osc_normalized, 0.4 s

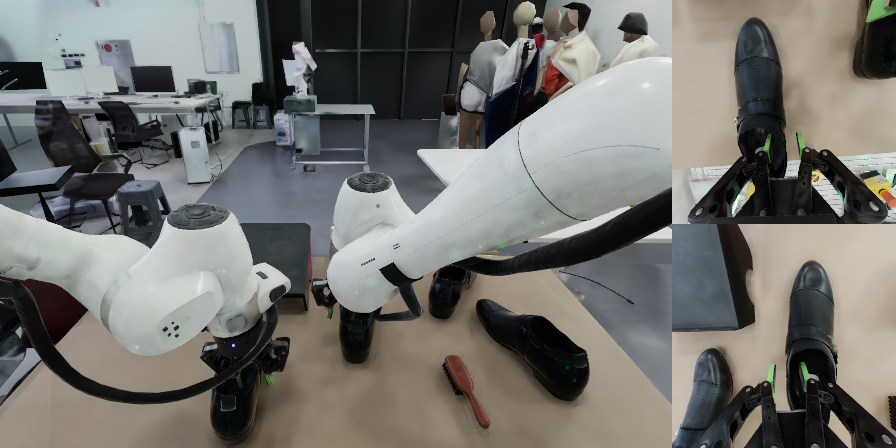R 514 -13 71, 26 13 -96, 3 -99 -12, 36. L 345 133 70, 17 -5 -98, 4 -100 6, 37. Camera -100 -15 591, 89 2 -45, 2 -100 -1

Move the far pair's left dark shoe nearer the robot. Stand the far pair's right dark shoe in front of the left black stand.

[0.002, 0.001, 0.078, 0.000, 0.000, 0.000, 0.10, 0.001, -0.001, 0.076, -0.004, 0.000, -0.003, 0.10]
